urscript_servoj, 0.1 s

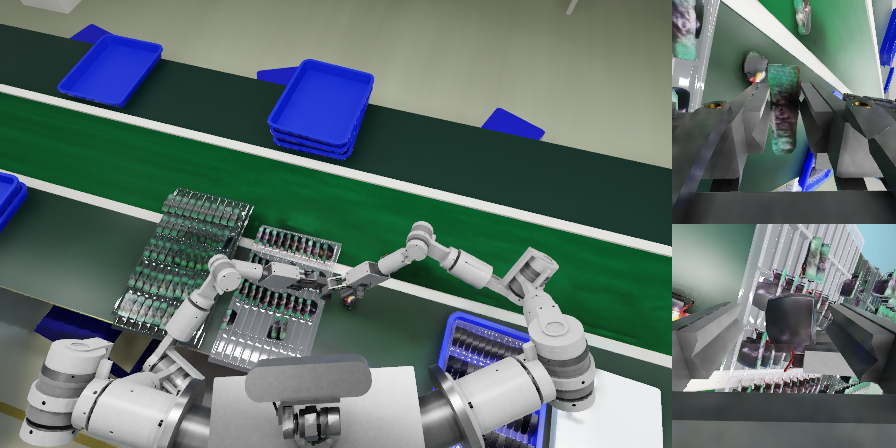R joints 139 -65 -135 -89 77 68 -126, 348 -42 171, -4 64 -76, -6 76 64, 63. L joints 64 100 -70 -90 -40 74 -49, 384 4 169, 5 -76 -65, 5 -65 76, 22. Camera -84 -30 1399, 49 -2 -87, -5 -100 0
servoj([2.4241, -1.1361, -2.3487, -1.5457, 1.3359, 1.1885, -2.1907]) # right
rq_move(40) # right
servoj([1.1210, 1.7473, -1.2223, -1.5716, -0.6904, 1.2889, -0.8550]) # left
rq_move(179) # left

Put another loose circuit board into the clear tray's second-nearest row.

rq_move(34) # right
servoj([1.1109, 1.7205, -1.1702, -1.5972, -0.6765, 1.3623, -0.8865]) # left
rq_move(198) # left
